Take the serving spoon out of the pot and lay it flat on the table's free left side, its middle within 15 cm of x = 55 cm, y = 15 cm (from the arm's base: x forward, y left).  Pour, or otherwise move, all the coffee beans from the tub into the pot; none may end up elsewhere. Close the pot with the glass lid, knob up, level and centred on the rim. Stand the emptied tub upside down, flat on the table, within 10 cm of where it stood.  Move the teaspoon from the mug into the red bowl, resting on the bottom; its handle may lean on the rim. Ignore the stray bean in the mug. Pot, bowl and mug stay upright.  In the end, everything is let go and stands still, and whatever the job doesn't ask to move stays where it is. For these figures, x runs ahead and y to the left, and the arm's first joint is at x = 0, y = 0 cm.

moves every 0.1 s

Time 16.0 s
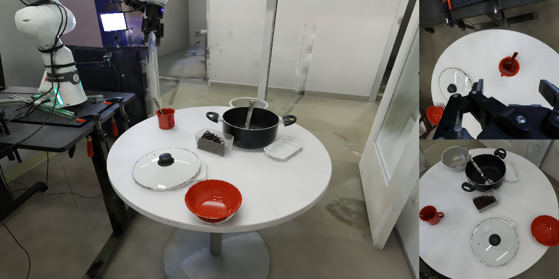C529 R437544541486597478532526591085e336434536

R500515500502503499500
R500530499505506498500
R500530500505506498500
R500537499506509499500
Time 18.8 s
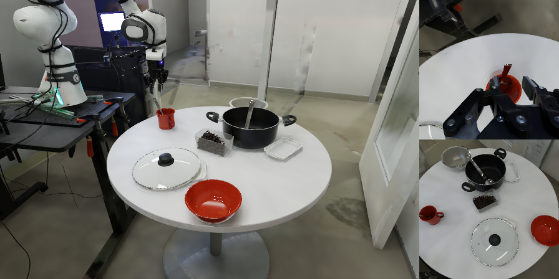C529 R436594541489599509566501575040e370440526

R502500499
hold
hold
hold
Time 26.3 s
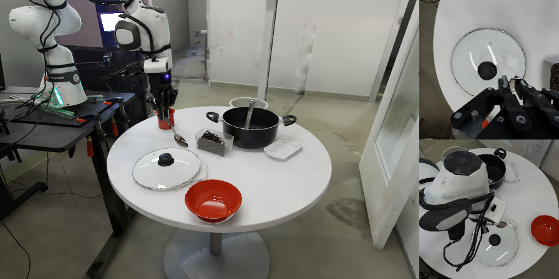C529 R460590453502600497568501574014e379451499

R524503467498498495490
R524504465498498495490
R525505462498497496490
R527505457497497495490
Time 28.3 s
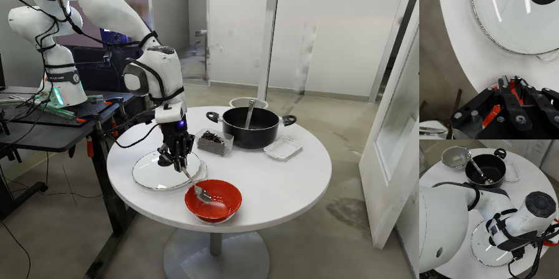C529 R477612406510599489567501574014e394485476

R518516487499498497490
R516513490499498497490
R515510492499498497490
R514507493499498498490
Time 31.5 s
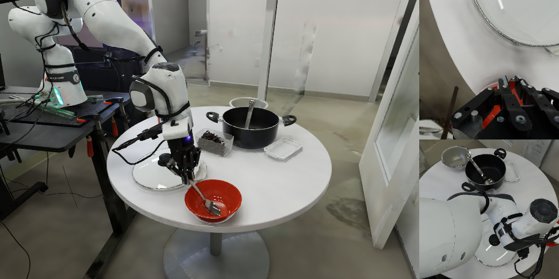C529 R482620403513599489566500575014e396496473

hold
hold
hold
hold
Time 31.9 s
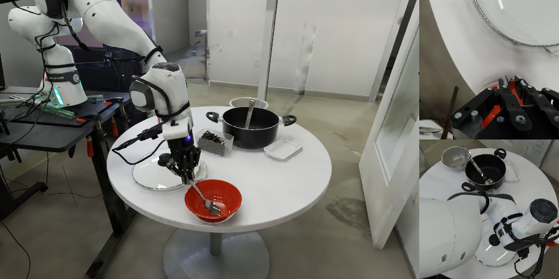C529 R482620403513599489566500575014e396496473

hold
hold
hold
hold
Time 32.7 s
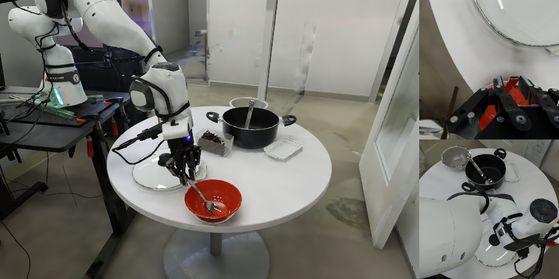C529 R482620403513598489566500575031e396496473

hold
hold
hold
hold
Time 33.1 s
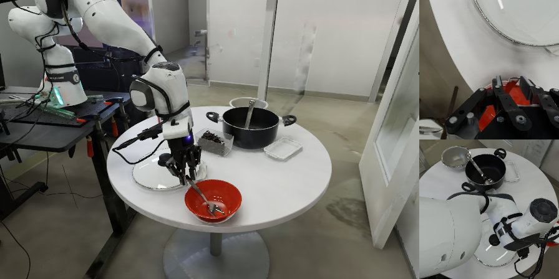C529 R482620403513599489566500576032e396496473

hold
hold
hold
hold
R501484502500501500500
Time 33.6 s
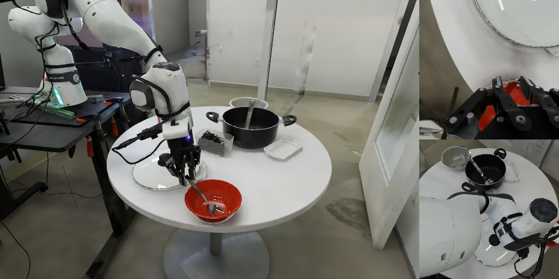C529 R482620403512599489565500576032e396495474

R503469504500502499500
R508464516503506498500
R512464529505510497500
R514471537506511497500
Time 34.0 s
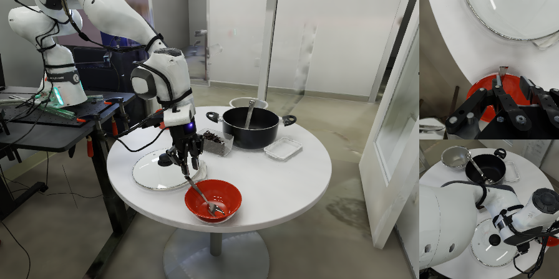C529 R485611406514599490569498572032e396489476

R516481544507513496500
R517488546508514496500
R517493546509515496500
R519494545509516495500
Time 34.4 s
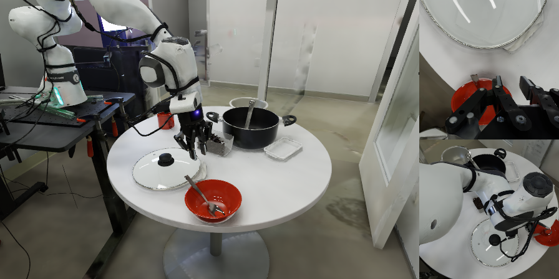C529 R491606419516599495577490563032e397483481

R520494545508516495500
R520493544508516495500
R522493544508516495500
R523493543508516494500
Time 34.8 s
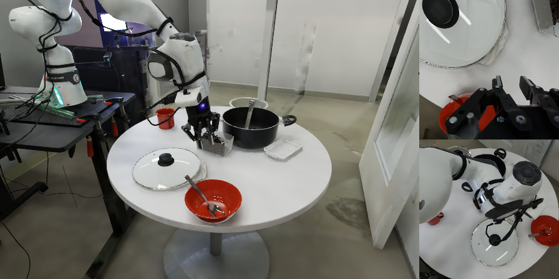C529 R497605433519598502585483549032e398481485

R523494542507516494500
R523495541507516495500
R523496542508516495500
R524496541508516495500
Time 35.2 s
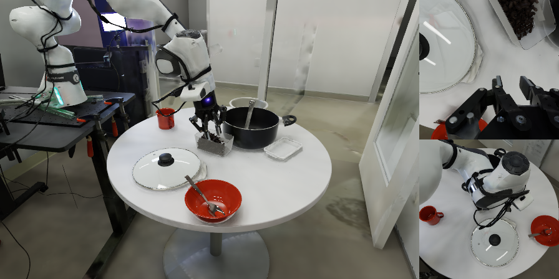C529 R503603446522597507591477535032e400479489

R524497541508516495513
R525498541508516496513
R525498540509516496511
R525498541509517496500
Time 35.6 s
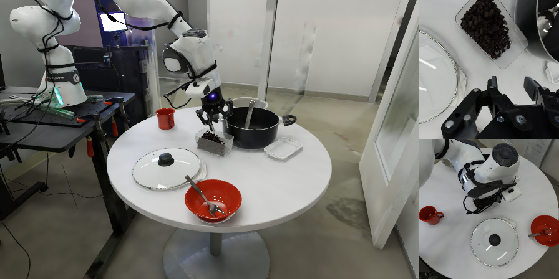C529 R510603460525596512594473520045e402479492

R526499540509517496500
R526500539509516496500
R526501540509516496500
R527501540509517496500
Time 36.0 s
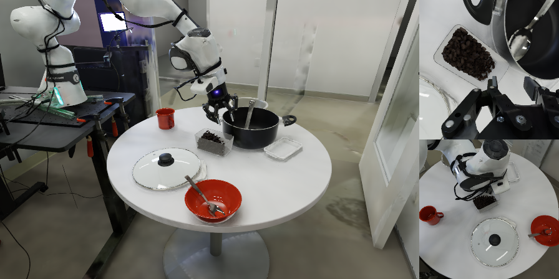C529 R516602473528594518595471503045e404479496

R527503539509517496500
R528504539509517496500
R529505539509517496500
R530506538509517496500
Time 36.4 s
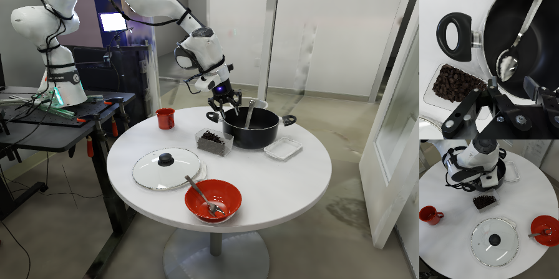C529 R522601486533592522594470487045e406479500

R531506538509517496500
R531505537509517496500
R531505534509516496500
R528505524507513496500
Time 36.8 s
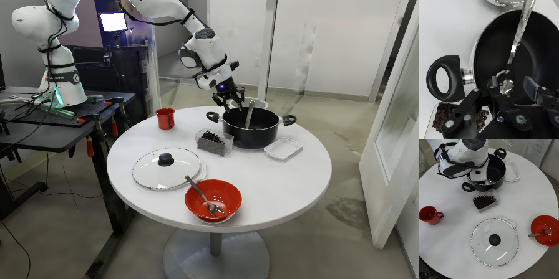C529 R527601501537589525591471471045e409480505

R527505518506511497500
R525505514506511497500
R525504512506510497500
R524504511505509496500
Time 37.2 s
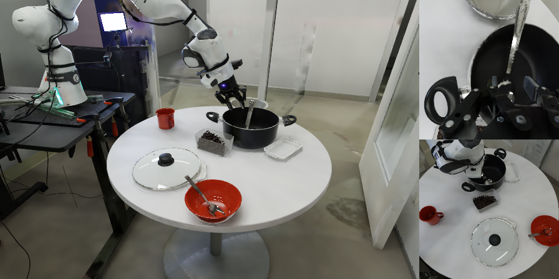C529 R530601505538588527589472465045e410481506

R522505508504508496500
R521505507504508496500
R520505506503507497500
R520505505503507497500
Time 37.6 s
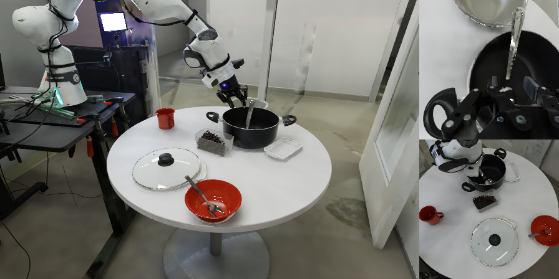C529 R532601509540588528588473461045e410482507

R520504505503507497500
R519504503503506497500
R517505500502505497500
R516505498502505497500
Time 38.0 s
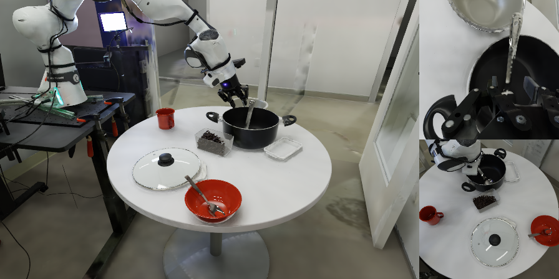C529 R533601510540587528587473459045e411483508

R515505497501505497500
R515505497501505497500
R515505497501504497500
R512505498501503497500
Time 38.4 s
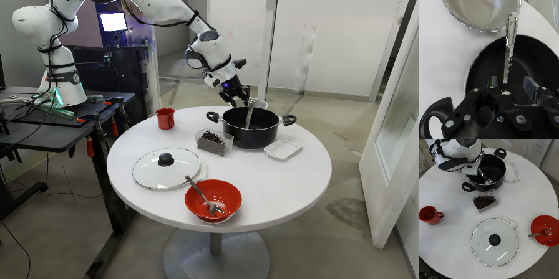C529 R535601510542587527586472457045e412484508

R509504499501502498500
R505502499
R502499499
R500498499
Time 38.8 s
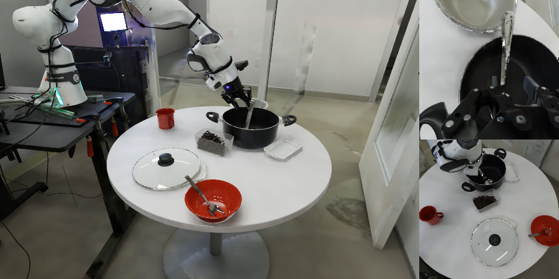C529 R537602510544586527585471455045e413487508

R499497499
R498498500
R497499500
R497499501
R497499501
R497499501
R497500501
R497500500
R497500500
R497500500
R497500500
R497500500
R497499500
R498499500
R498498500
R498498500
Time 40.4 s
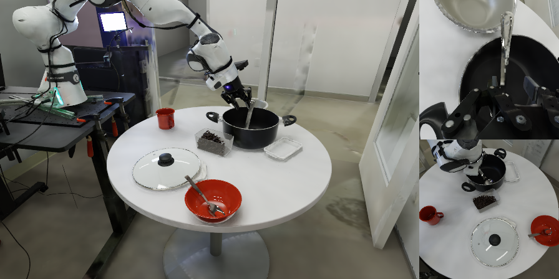C529 R537602510544586528584471455045e412487507

R504509503503499499500
R510520507506498498500
R517533511509498497500
R526543513511499496500
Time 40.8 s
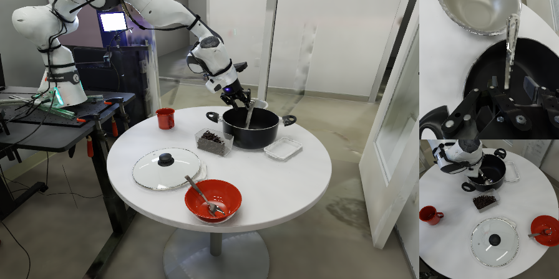C529 R537605512543584532586473456045e413490506

R527539509509500496500
R531538509507501496500
R532536510505501497500
R528526508504501497500
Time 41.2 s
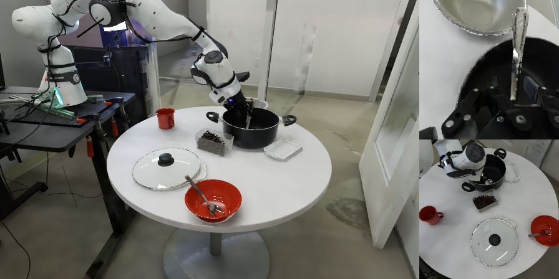C529 R541615515544582537586475455045e416501505

R523518505502501497500
R518512502502501498500
R515508500
R512506499
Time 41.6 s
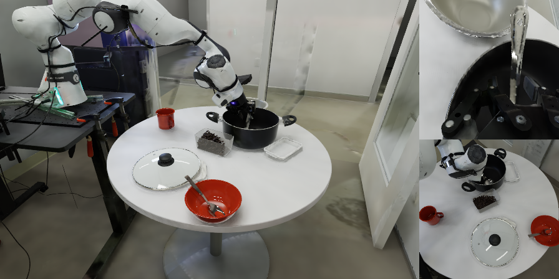C529 R544617517544581539586475455045e417506506

R511507499
R510506499500502498460
R510502498500502498460
R509498498500502498460
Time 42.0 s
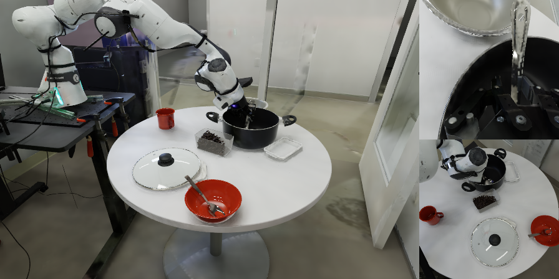C529 R545620517545580539585475455030e417509506

R507495497500501498466
R504495497500501499475
R501496498500501500480
R499497500500501500480
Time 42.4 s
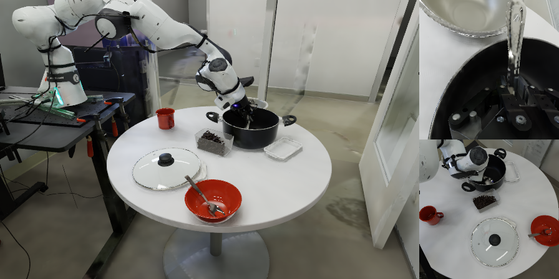C529 R546619516546580539585473454020e417510506

R498499500500501500480
R498499500
R498499500
R498499500
R498499500
R500485508496500501490
R503470516493500503490
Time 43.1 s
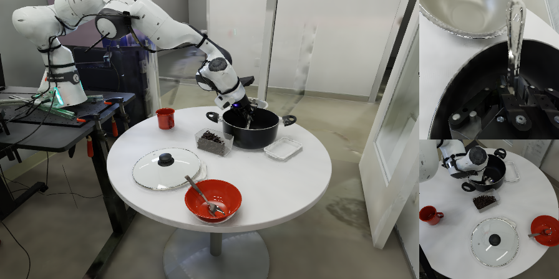C529 R547618517547580538584473453020e418509508

R504455522486499505490
R503444522479499508490
R499443518475499510490
R495445513473499512490
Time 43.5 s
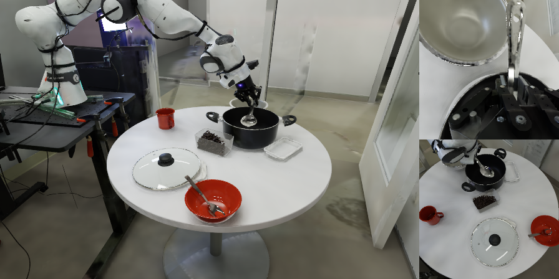C529 R552603526543587523585469459020e418500520

R483460508475495511490
R474474504478491511490
R460491504483485509490
R450501504487480509490
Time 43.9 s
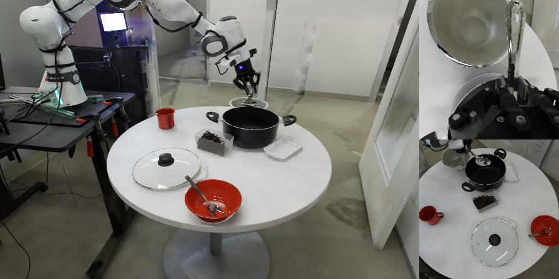C529 R548594532536593510591468473020e416491531

R456504501492483507490
R453502504493481506490
R451500509494478505490
R459498509495481504490
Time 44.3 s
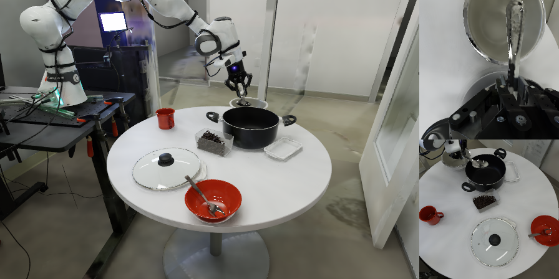C529 R538597534530595510595471489020e414483531

R456498511495479504490
R454498512494476504490
R461498509495480503490
R458498510495479503490
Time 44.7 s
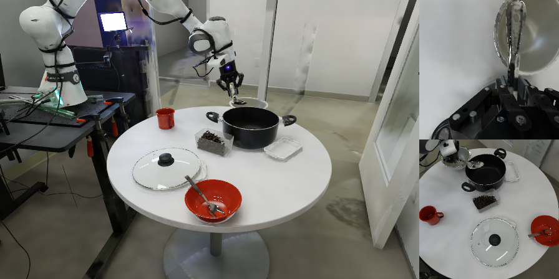C529 R528598539525596512596474508020e411477531

R455498511495476504490
R462497508496480503490
R459498509495479503490
R456499510495476503490
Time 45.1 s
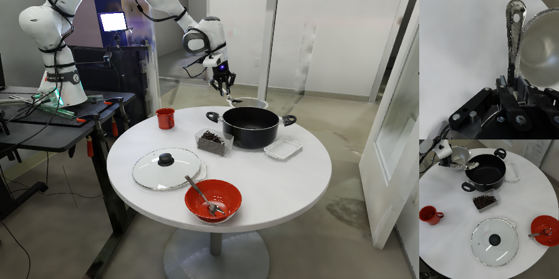C529 R518599544519597513594478526020e408472530

R464499507496480502490
R461501509496479502490
R459503509496476502490
R466501506496480502490
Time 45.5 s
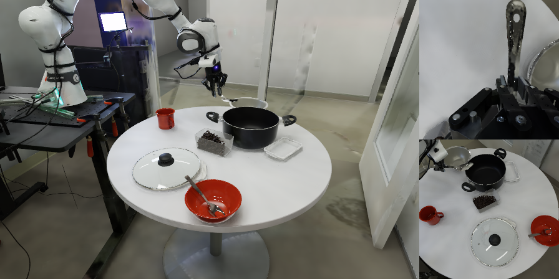C529 R508601548514598514588481544020e406469530

R464504507496478502490
R462506508496476502490
R470504505497480501490
R468508506498479501490
